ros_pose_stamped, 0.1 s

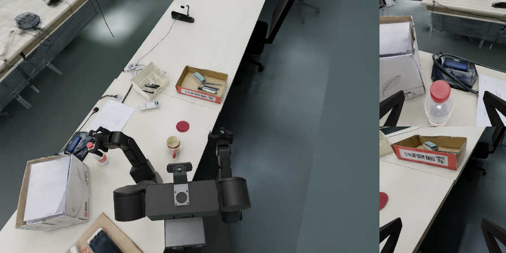R 449 -227 113, 93 1 -36, -1 -100 -3, 99. L 365 463 247, 16 90 -40, 99 -16 5, 99. Camera -199 -34 1324, 50 -2 -87, -6 -100 -2
right_pose: {position: {x: 0.4493, y: -0.2270, z: 0.1134}, orientation: {x: -0.824, y: 0.010, z: -0.566, w: 0.010}}
right_gripper: {position: 0.0994}
left_pose: {position: {x: 0.3646, y: 0.4625, z: 0.2473}, orientation: {x: -0.628, y: -0.552, z: -0.430, w: 0.340}}
left_gripper: {position: 0.0991}

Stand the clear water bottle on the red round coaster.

left_pose: {position: {x: 0.3661, y: 0.4866, z: 0.2218}, orientation: {x: -0.637, y: -0.550, z: -0.412, w: 0.350}}
